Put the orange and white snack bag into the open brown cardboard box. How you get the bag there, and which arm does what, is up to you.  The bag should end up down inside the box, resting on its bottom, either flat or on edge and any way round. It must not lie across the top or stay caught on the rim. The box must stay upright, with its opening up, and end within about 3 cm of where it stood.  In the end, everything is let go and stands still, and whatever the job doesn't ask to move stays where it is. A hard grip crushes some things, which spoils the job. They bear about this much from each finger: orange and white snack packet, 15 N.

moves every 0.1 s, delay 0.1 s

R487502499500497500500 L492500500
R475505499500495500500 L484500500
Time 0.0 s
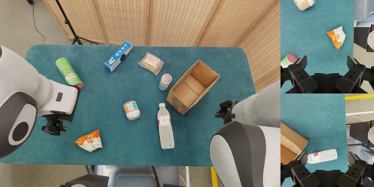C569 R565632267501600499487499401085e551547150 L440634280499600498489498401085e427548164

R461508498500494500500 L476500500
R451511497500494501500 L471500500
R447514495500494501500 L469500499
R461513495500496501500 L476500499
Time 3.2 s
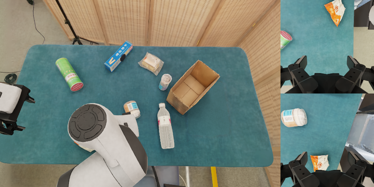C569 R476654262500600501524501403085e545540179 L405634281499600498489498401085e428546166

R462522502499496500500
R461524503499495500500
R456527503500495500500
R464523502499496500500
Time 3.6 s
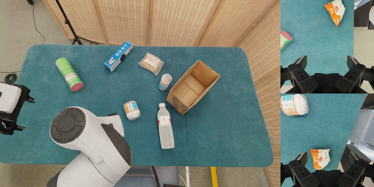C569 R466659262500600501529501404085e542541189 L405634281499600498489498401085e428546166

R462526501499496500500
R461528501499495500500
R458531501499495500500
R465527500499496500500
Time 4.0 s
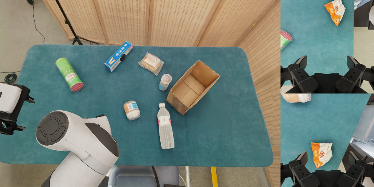C569 R457665262501600501533501406085e538543200 L405634281499600498489498401085e428546166

R465531500498496501500
R466535502499495501500
R466537502499495501500
R471533502499496500500
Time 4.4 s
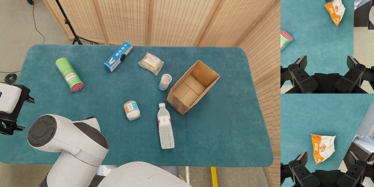C569 R447673262500600501537501407085e534547211 L405634281499600498489498401085e428546166

R477533502499497500500
R483531504500497500500
R487528504
R490525504500497500500
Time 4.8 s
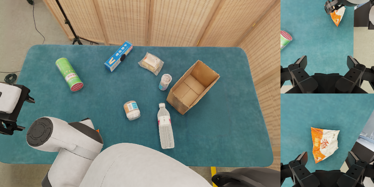C569 R442681261500600499540499408085e530552220 L405634281499600498489498401085e428546166

R491522503
R492519503
R492517504
R492516503501498501500 L501501499
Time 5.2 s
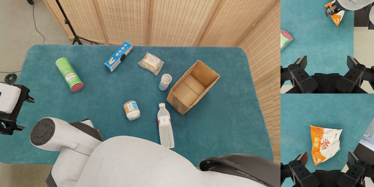C569 R440686261501600499542499409085e527554223 L405634281499600498489498401085e428547166

R493515503 L501501499
R493516503 L501501499
R494513503
R495511503
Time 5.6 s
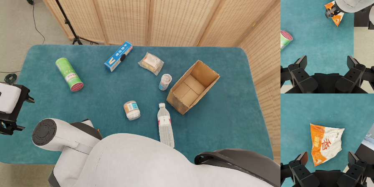C569 R439689261500600499543499410085e526556225 L405634281499600498489498401085e428547166

R495508503
R496507503
R496506503
R496506503
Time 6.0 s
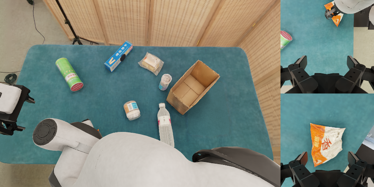C569 R439690262500600499543499410085e526557226 L405634281499600498489498401085e428547166

R496506502
R497505501
R498503501
hold
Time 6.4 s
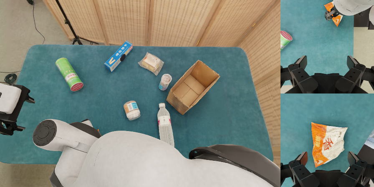C569 R438691262500600499543500410085e525558227 L405634281499600498489498401085e428547166

hold
R501498500
R501498500
R502498499
R502498499
R502498499
R502498499
R502498499
R502498499
R503498496
R505498492501501499500
R505505492
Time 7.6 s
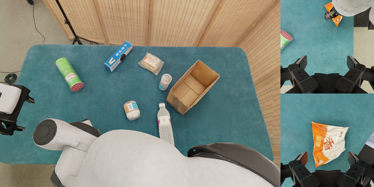C569 R438691262500600499543500410085e525558227 L405634281499600498489498401085e428547166

R505512493
R505518495
R505523497
R503525498
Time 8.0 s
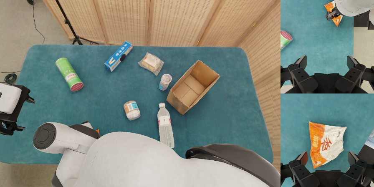C569 R438693261501600501543500410085e524558227 L405634281499600498489498401085e428547166

R501525498
R500520498
R499517499
R499515500
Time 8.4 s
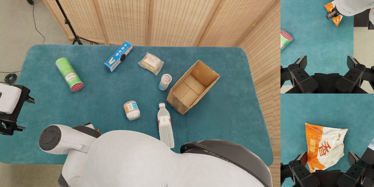C569 R439699260501600501543500410085e522560229 L405634281499600498489498401085e428547166

R498513501
R497513502
R496514503
R496512503
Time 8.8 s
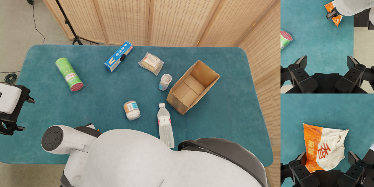C569 R440701260501600501543500410085e521561229 L405634281499600498489498401085e428547166

R495512504
R494511506
R494510505
R494509504
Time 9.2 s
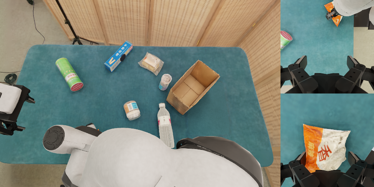C569 R440702261501600501543500410085e521562230 L405634281499600498489498401085e428547166

R494508503
R495507502
R495506502
R496506502
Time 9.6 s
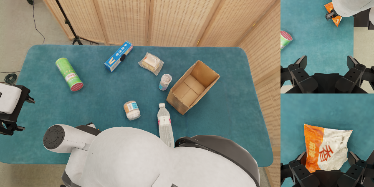C569 R439703261501600501543500410085e520563231 L405634281499600498489498401085e428547166

R497505502
R498503501
R499502500
hold
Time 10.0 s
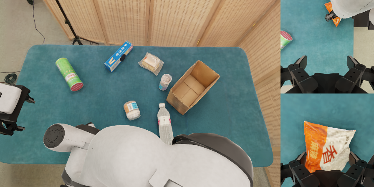C569 R438704262501600500543500410085e520564232 L405634281499600498489498401085e428547166

hold
R501498500
R501498500
R501498500
R501498500
R501498500
R501498500
R501498500
R501500500
R501503500
R501503500
R501503500
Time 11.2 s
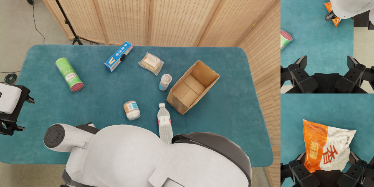C569 R438705262500600500543500410085e519565232 L405634281499600498489498401085e428547166

R501500499500500500492
R501499499499500500492
R501498499499500500492
R501499499
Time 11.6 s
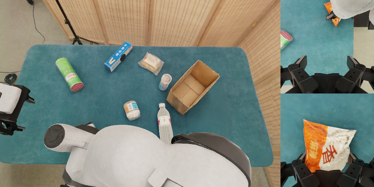C569 R438705262500600501543500410078e519565232 L405634281499600498489498401085e428547166

R501499499
R502499499
R502499499
R502499499
R501499499
R502499499
R502499499
R501499499
R501499498
R501500497
R500500497
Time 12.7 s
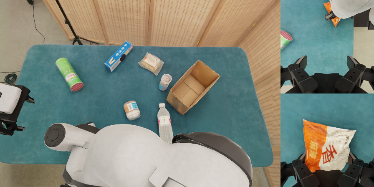C569 R438705263500600500542500409077e519565232 L405634281499600498489498401085e428547166

R500500497
hold
hold
hold
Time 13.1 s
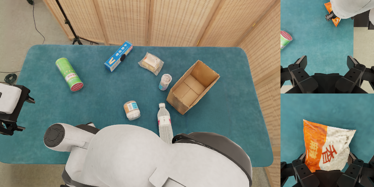C569 R438705262500600500543500409077e519565232 L405634281499600498489498401085e428547166

hold
R501493500
R501486500
R501471500
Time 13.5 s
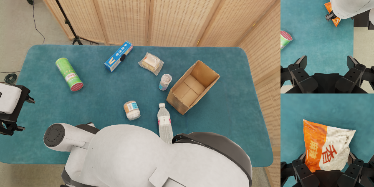C569 R438704262500600499543499410077e520564232 L405634281499600498489498401085e428547166

R501457502
R505440504502505500500
R509428505503509500500
R523425511503513500500
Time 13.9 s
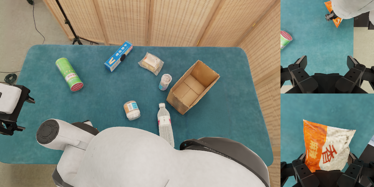C569 R437694262500600497540498408077e523560228 L405634281499600498489498401085e428547166

R536428516503514499500
R545444520503513499500
R549458522503511499500
R548470521503511499500
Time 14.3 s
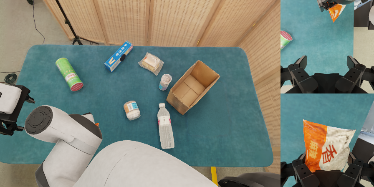C569 R444673267499600498528498404077e531550217 L405634281499600498489498401085e428547166

R535482513502508499500
R533486513502507499500
R534486515502508500500
R540485520502509500500
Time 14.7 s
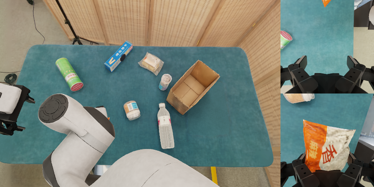C569 R455668272500600498519498402077e537546210 L405634281499600498489498401085e428547166

R534486517502507500500
R537486519502507499500
R538487519502508499500
R542487521502509499500
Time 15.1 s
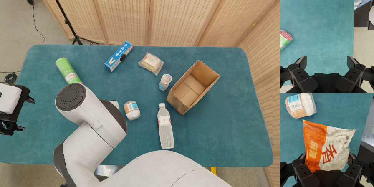C569 R464665277500600498512498401077e539544207 L405634281499600498489498401085e428547166

R534489516502507500500
R536490517502508500500
R538490518502509500500
R542490521502510499500
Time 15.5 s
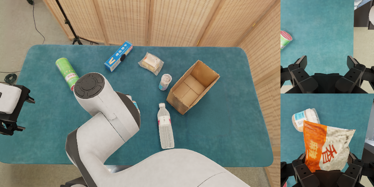C569 R474663283499600498504498400077e542543205 L405634281499600498489498401085e428547166

R534491516502507499500
R535491517502507499500
R536492518502508500500
R541492520502509500500
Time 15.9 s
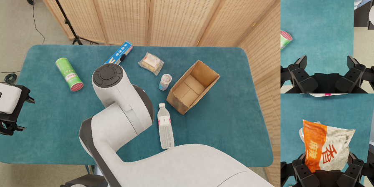C569 R484662289500600498496498400077e544542203 L405634281499600498489498401085e428547166

R534492516502507500500
R536493517502508500500
R537493517502508499500
R541493520502509499500
